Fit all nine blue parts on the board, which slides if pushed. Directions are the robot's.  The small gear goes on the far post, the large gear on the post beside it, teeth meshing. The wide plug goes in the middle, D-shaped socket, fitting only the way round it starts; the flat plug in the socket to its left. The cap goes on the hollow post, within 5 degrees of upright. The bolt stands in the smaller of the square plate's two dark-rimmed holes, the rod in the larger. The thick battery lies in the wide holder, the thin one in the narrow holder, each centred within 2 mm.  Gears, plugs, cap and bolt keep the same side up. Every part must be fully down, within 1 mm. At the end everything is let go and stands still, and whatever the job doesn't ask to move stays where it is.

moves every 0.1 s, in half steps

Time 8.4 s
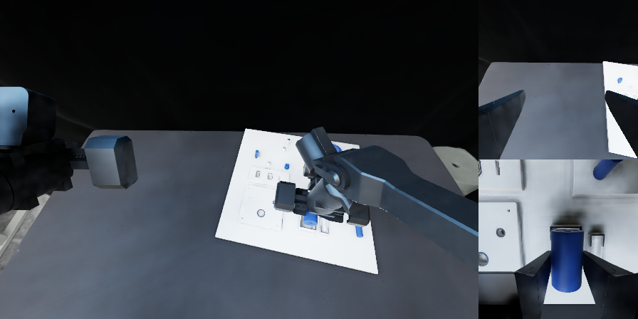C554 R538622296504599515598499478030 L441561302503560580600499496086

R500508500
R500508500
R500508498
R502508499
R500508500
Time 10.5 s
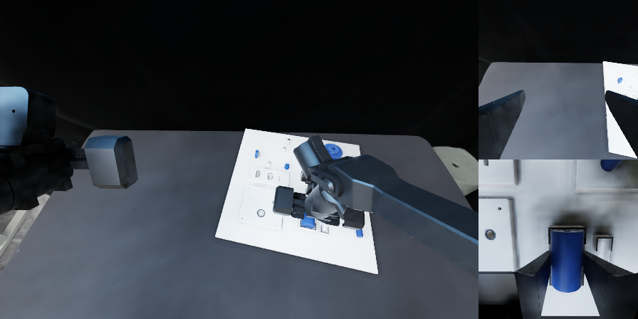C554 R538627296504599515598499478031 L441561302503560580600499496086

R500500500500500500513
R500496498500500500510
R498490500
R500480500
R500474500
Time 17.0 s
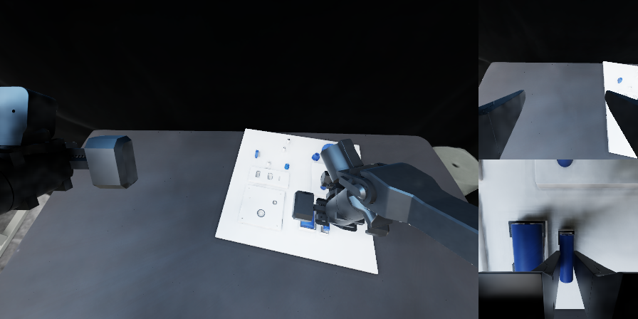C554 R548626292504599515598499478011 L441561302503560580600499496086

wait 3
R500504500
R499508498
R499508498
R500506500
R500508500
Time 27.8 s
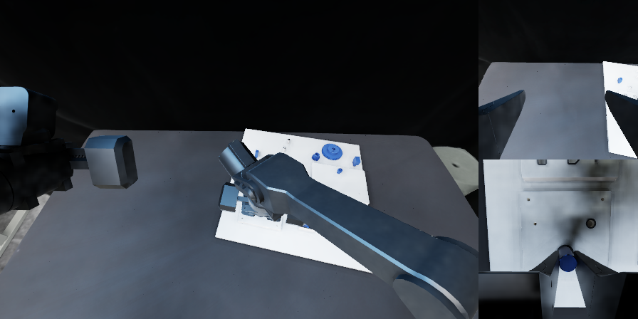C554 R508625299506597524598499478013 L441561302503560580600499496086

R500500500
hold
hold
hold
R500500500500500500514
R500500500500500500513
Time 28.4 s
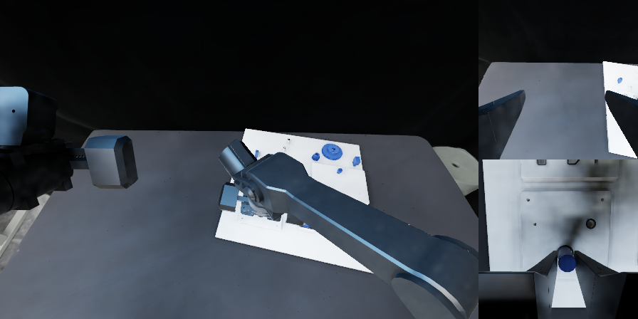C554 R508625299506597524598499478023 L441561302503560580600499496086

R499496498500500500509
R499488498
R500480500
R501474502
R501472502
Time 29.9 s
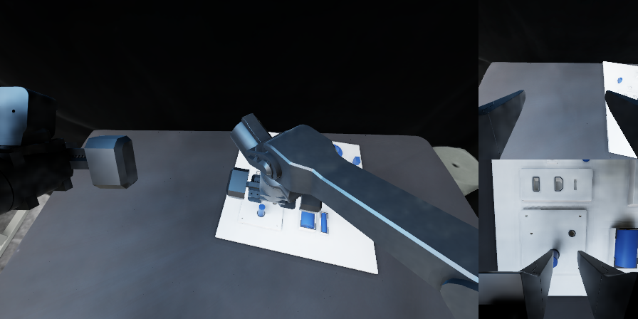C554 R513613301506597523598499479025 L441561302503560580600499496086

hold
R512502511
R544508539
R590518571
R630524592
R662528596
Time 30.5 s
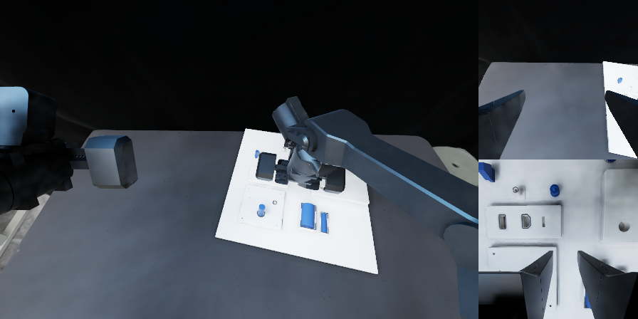C554 R533617316505597523598500478025 L441561302503560580600499496086

R677528585
R674528566500500498500
R648524543503500497500
R593514522
R537506509
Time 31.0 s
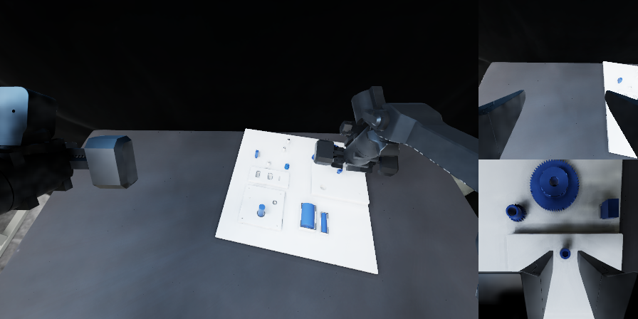C554 R567623328506597524598500478025 L441561302503560580600499496086

R506502501
hold
hold
hold
R500504500
R500512500
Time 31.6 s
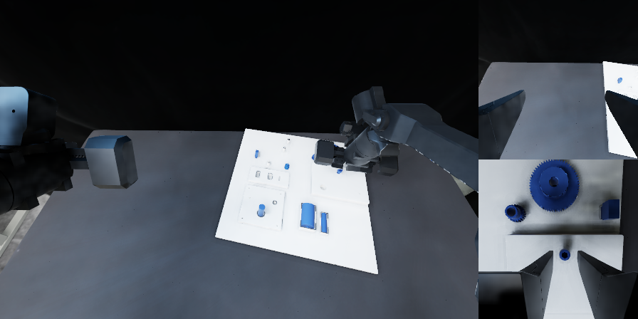C554 R567624328506597524598500478025 L441561302503560580600499496086

R500514502
R500512502
R500510500
R500510500
R500512500
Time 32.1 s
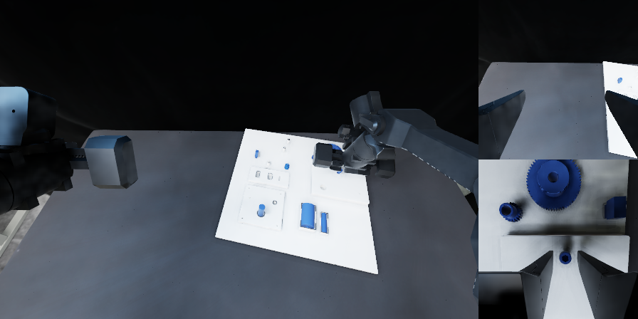C554 R567627328506597524598500478025 L441561302503560580600499496086

R500510500
R500508500
hold
R500500500500500500481
R502500500500500500481
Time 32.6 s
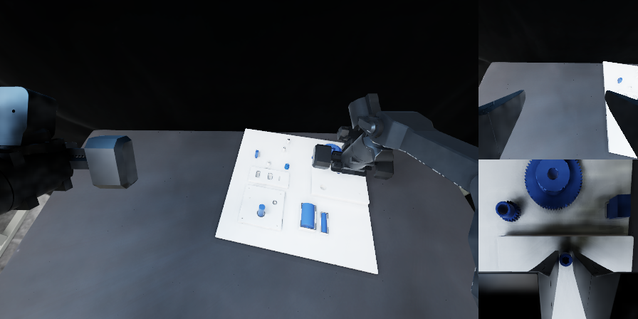C554 R567628328506597524598500478014 L441561302503560580600499496086

R500500500500500500493
hold
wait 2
R502494500
R500490500
R500480500
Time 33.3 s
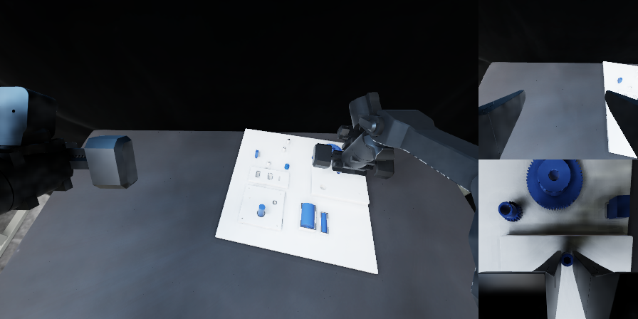C554 R567627328505597524598500478009 L441561302503560580600499496086

R500476500
R500464500
R500456500
R489458495
R478464489
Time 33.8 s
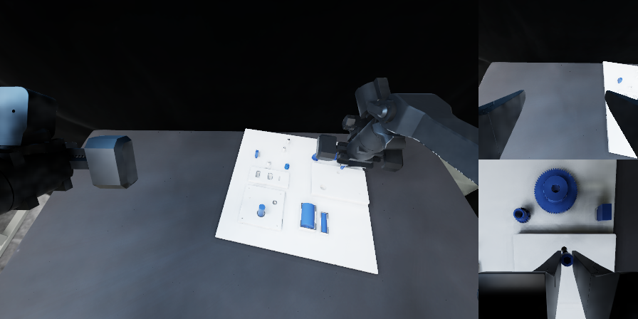C554 R566618328505597524598500478009 L441561302503560580600499496086

R481482492
R492492498
hold
hold
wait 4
R476502496
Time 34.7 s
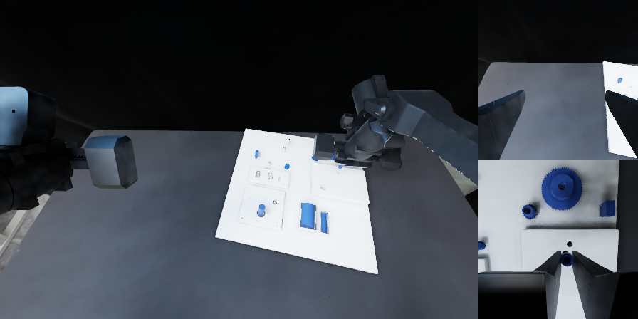C554 R564616327505597524598500478009 L441561302503560580600499496086

R416514480
R348524456498500501500
R307534430
R312534410
R349530409
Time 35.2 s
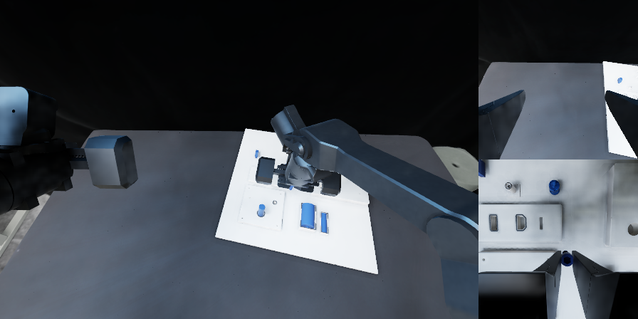C554 R526623312506597523598499478009 L441561302503560580600499496086

R408518435
R466506471
R496500493
hold
hold
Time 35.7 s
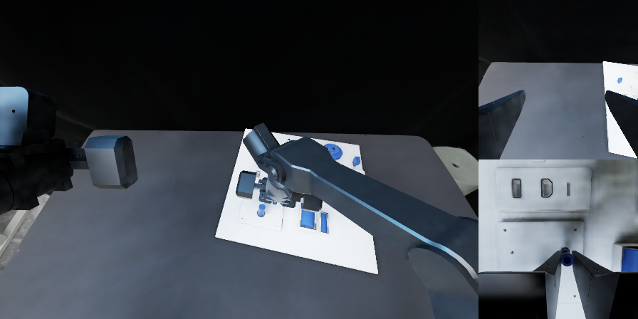C554 R518624306507597523598499478009 L441561302503560580600499496086

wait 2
R500502500
R502508499
R500508498
R500508500
R500508500
R500508500
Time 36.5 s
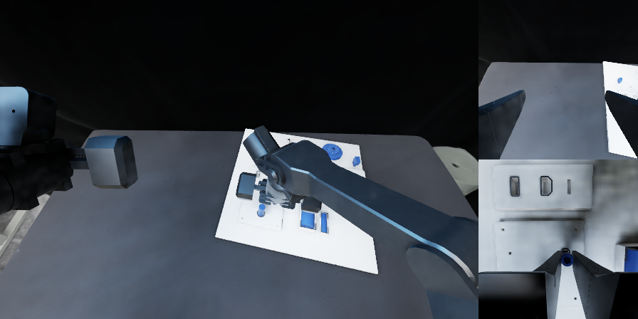C554 R518625306507597524598499478009 L441561302503560580600499496086

R500508500
R500510500
R500508500
R500508498
R500510500
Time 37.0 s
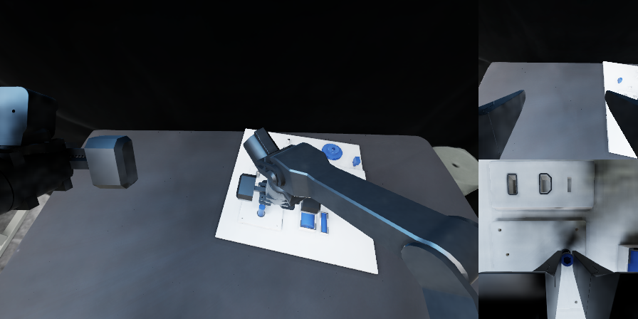C554 R518627306507597524598499478009 L441561302503560580600499496086

R502508500
R500510498
R500510498
R500508498
R502504500
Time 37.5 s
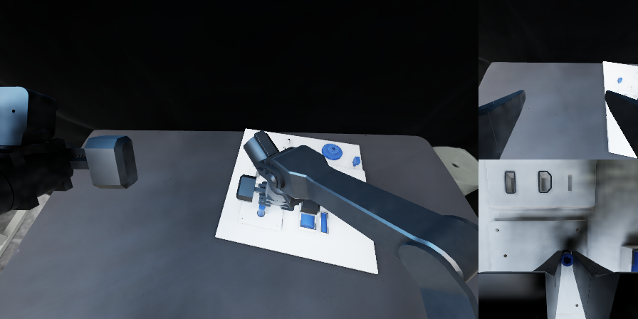C554 R518628306506597524598499478009 L441561302503560580600499496086

R500500500
R500500500
hold
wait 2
R500502500500500500514
R500500500500500500514
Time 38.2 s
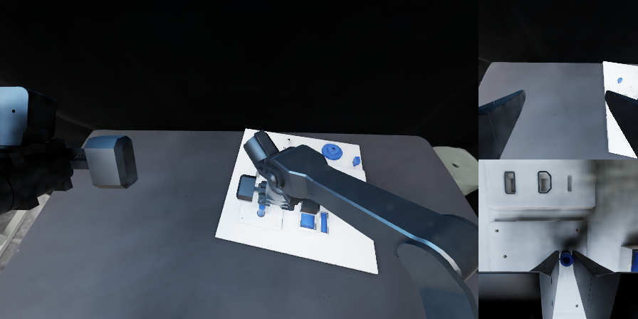C554 R518628306507597524598499478019 L441561302503560580600499496086

R500496498500500500509
R500488500
R500480500
R500474502
R511472507
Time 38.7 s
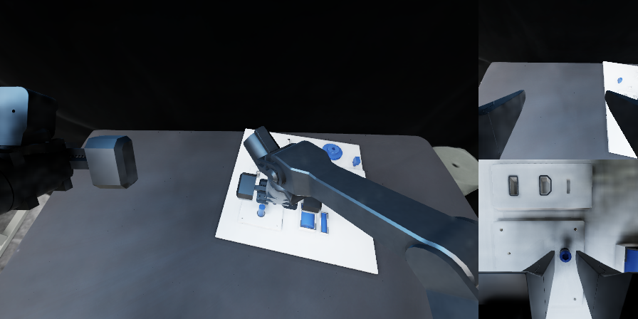C554 R518625306507597524598499478022 L441561302503560580600499496086

R522468509
R516478510
R505490505
hold
hold
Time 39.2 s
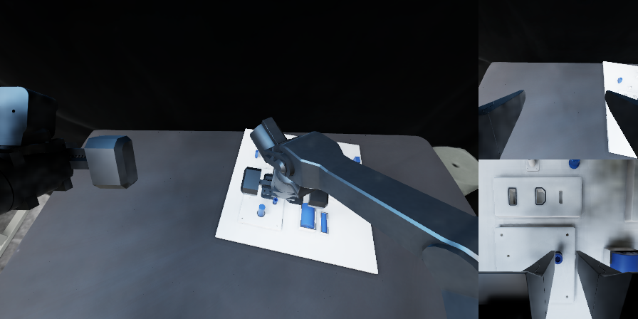C554 R521622307506597524598499478022 L441561302503560580600499496086

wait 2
R510498511
R538496538
R580496572
R622498594
R657498603502500499500
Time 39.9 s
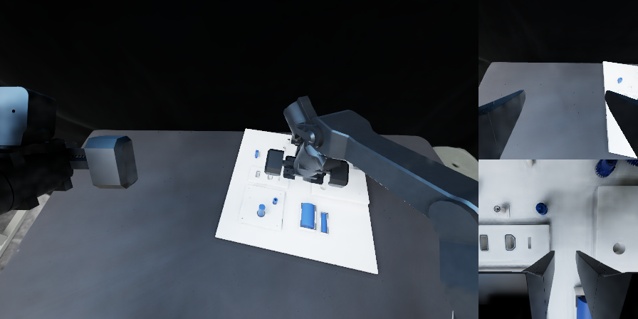C554 R539621322506597524597500478022 L441561302503560580600499496086

R683498595504500499500
R691500578506498499500
R680500555505498497500
R646502533
R590500517502500499500
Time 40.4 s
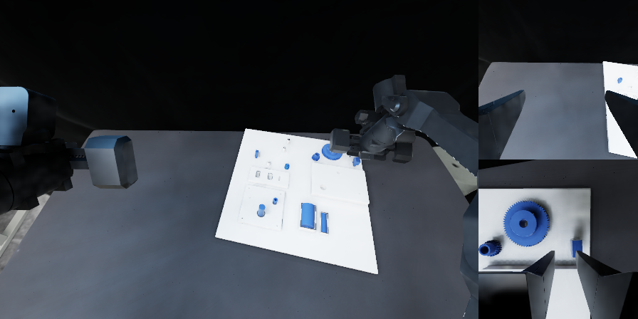C554 R581622338507596527598500478022 L441561302503560580600499496086

R537500507
R506500501
hold
hold
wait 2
R498506500500496500500
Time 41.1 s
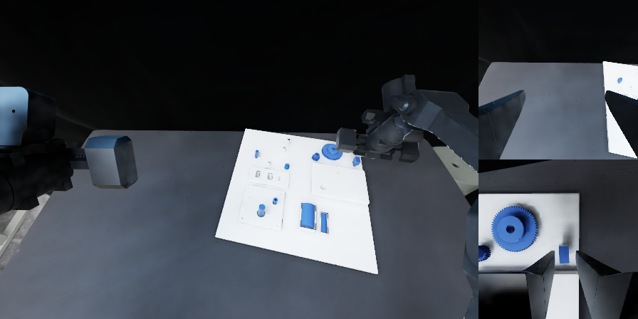C554 R583622338506596528598500478022 L441561302503560580600499496086

R498510501500492500500
R500512500500492500500
R500512502
R500514500
R500512502
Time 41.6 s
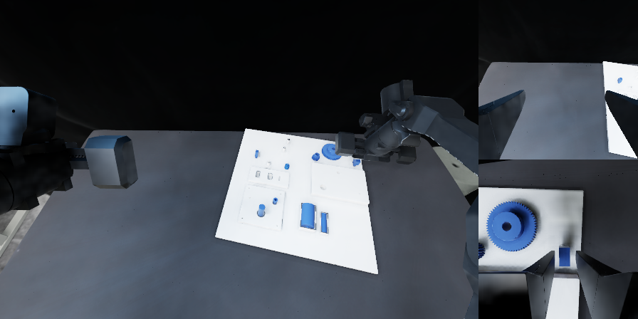C554 R583625338505596528598500482022 L441561302503560580600499496086

R500514502
R500514502
R500512502
R500508500
R498504500
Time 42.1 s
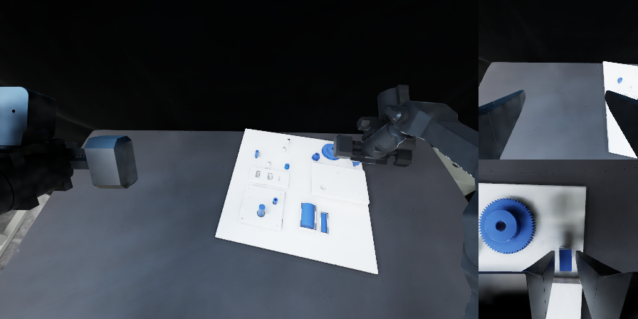C554 R583628338505596528598500482022 L441561302503560580600499496086

R500504498
R500502500500498500485
R500498502500498500485
hold
hold
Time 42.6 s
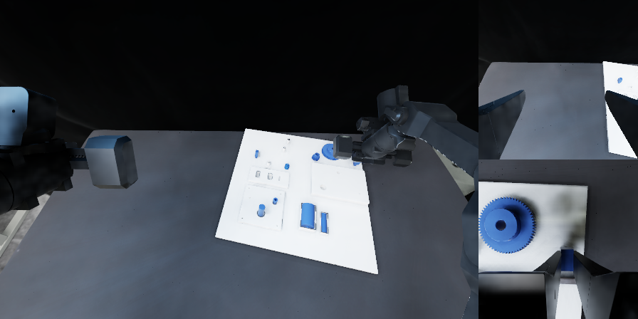C554 R583629338505596528598500483009 L441561302503560580600499496086

hold
hold
R500490500
R500480500
R500466500
R500460500
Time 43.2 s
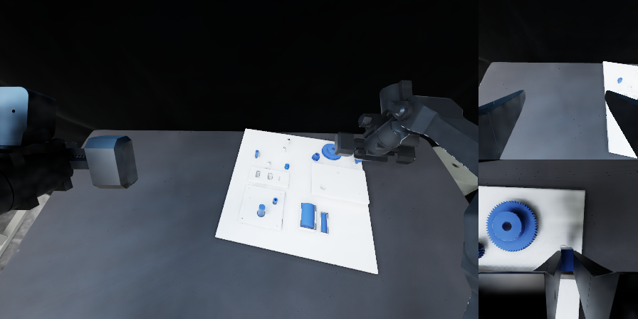C554 R583624338505596528598500483009 L441561302503560580600499496086

R500462500
R500474498
R482462496
R463452493
R439438490500502500500
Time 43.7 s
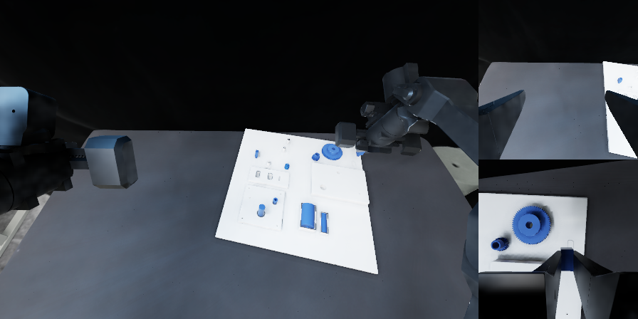C554 R578614338504596528599500483009 L441561302503560580600499496086

R428436485
R455458489
R486486497
R504502501
hold
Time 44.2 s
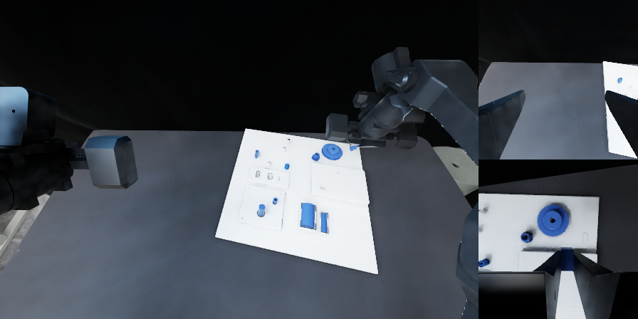C554 R571607336505596528598500482009 L441561302503560580600499496086

hold
hold
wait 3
R488486497
R477476494
R480482497
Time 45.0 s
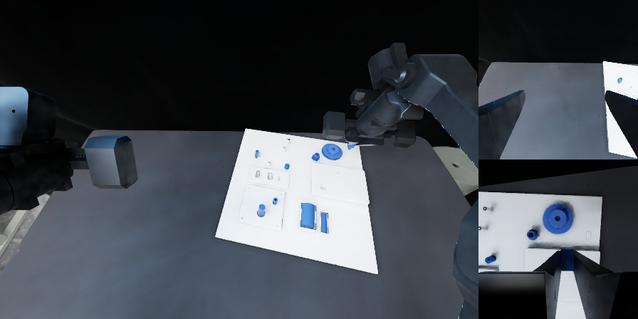C554 R568605336505596528598500483009 L441561302503560580600499496086

R496492499
hold
hold
hold
hold
R477510503
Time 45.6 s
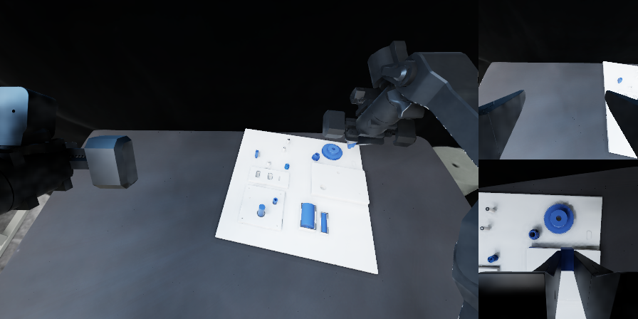C554 R568604336505596528598500482009 L441561302503560580600499496086

R417534505500502502500
R344560500500504502500
R295580482
R289586461500504502500
R321574449
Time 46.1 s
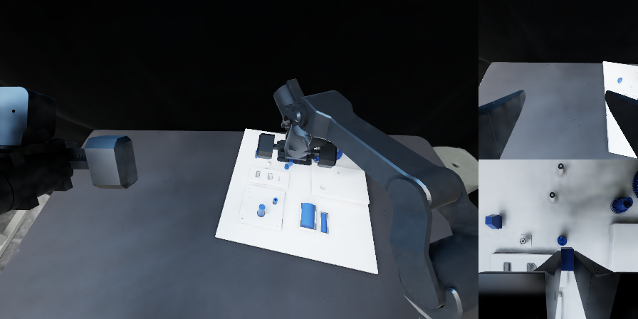C554 R526621330506596527598500480009 L441561302503560580600499496086

R388546461
R457518484
R495502497
hold
hold
